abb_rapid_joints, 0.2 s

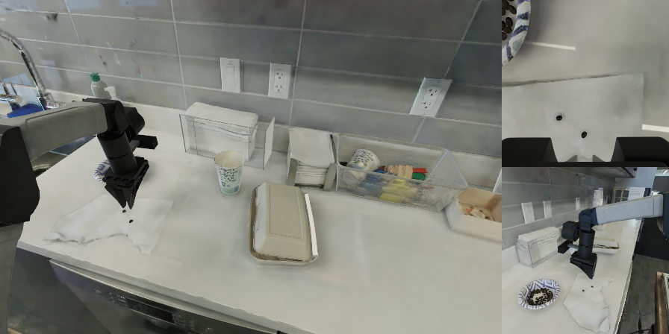R joints 10 128 113 -71 -1 0, 402 73 65, 7 3 -100, 17 -99 -2, 17. Camera 53 -374 564, 75 24 -62, 32 -95 2
MoveAbsJ [9.9,127.8,113.4,-71.4,-0.9,0.3], vmax, fine, tool0;
g_MoveTo 17.2;

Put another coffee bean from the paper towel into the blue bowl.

MoveAbsJ [10.2,128.9,113.2,-72.3,-0.2,0.6], vmax, fine, tool0;
